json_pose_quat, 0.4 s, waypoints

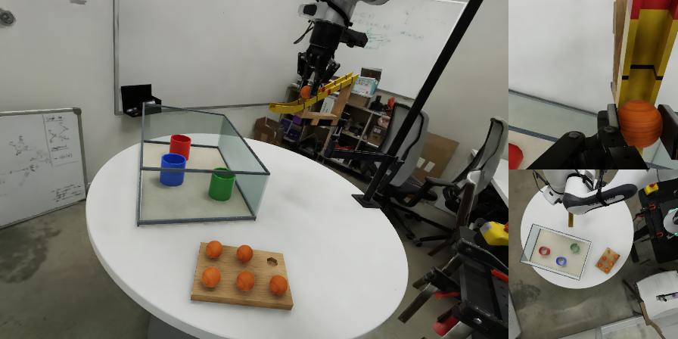R 636 -227 318, 1 -1 -100, -96 29 -1, 33. Camera 342 450 397, 45 -78 -44, -77 -58 25
{"arm": {"position": [0.636, -0.227, 0.318], "rotation": [0.001, 0.597, -0.802, 0.007], "gripper": 0.033}}

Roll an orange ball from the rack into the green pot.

{"arm": {"position": [0.636, -0.226, 0.311], "rotation": [0.004, 0.596, -0.803, -0.007], "gripper": 0.000}}
